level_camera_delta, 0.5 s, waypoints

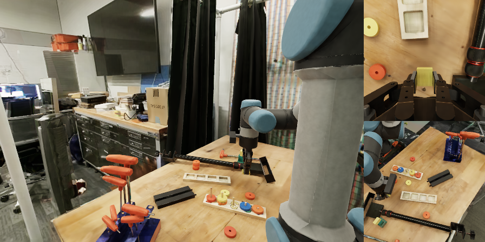R 277 400 712, 0 100 -1, 25 1 97, 24. Camera 465, 0 24 97, 100 2 0

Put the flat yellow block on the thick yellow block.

R540422636501543500476
